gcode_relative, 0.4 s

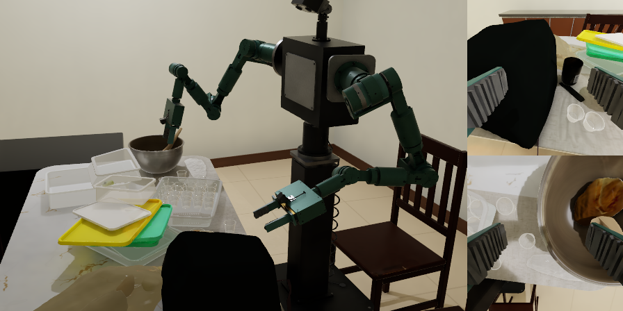R 437 -440 187, 25 3 -97, 0 -100 -3, 80. L 366 461 206, 94 -1 -34, -1 -100 0, 80. Camera 902 1676 888, -32 -88 -34, -94 34 0

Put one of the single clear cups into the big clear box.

T1 G91 G1 X-10.7 Y12.6 Z-1.4 A0.0 B-1.9 C-2.7 S58.4
T2 G91 G1 X1.0 Y0.4 Z1.8
